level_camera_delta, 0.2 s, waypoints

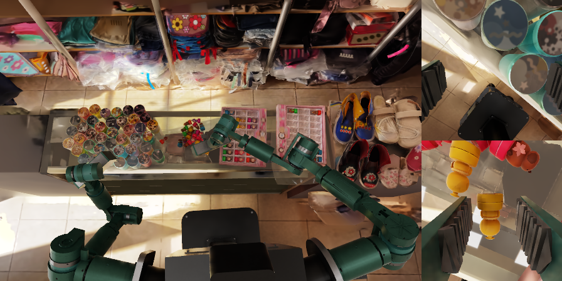R -28 1240 356, -15 98 16, 91 7 41, 34. L -438 1164 257, -1 96 29, 74 -19 65, 80. Camera 1272, -1 95 30, 100 1 0

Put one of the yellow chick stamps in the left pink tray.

R500502500500500500501 L500500500
